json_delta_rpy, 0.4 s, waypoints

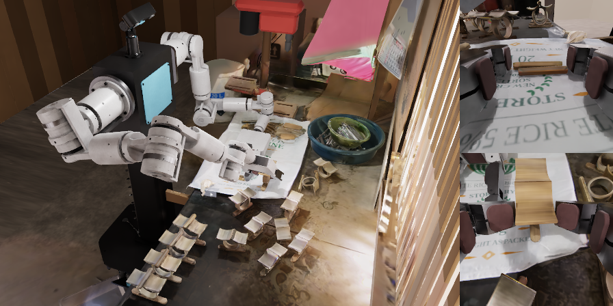R 497 121 94, 6 67 -74, 100 -10 -1, 24. L 351 157 30, -4 -97 -22, -100 6 -6, 100. Camera 826 -1243 1161, -28 78 -56, 94 34 0

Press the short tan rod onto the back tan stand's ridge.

{"right": {"rotation": {"roll": 0.0, "pitch": 0.0, "yaw": -0.1}, "grip": 0.13}, "left": {"position": {"x": -0.8, "y": -0.5, "z": -1.2}, "rotation": {"roll": 0.0, "pitch": 0.0, "yaw": 0.4}, "grip": 0.67}}
